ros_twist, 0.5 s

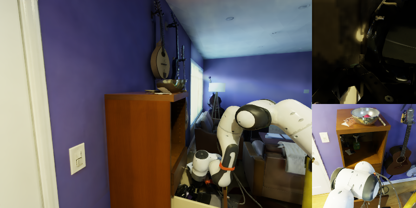R 616 -125 -61, 24 -25 -94, -37 87 -33, 58. Camera 142 705 643, 70 -70 -12, -71 -70 -2

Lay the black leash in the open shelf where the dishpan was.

twist: {linear: {x: 0.000, y: 0.000, z: -0.001}, angular: {x: 0.00, y: 0.00, z: 0.00}}
gripper: {position: 0.058}
